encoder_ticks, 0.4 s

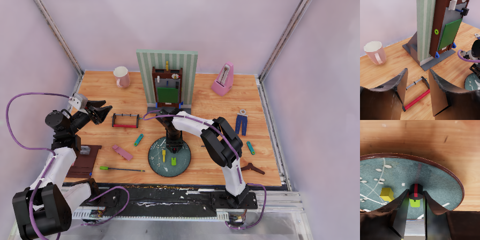R joints 46 118 83 -54 0 44, 230 -36 26, 0 0 -100, 4 -100 0, 22. L joints 15 60 28 36 52 -2, 333 253 254, 80 -60 3, -60 -80 0, 36. Camera -120 -49 917, 50 -1 -86, 1 -100 2
2570,3392,2994,1431,2042,2548,22,2215,2732,2371,2455,2637,2020,36

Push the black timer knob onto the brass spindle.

2570,3363,3062,1330,2046,2547,0,2215,2732,2371,2455,2637,2020,36
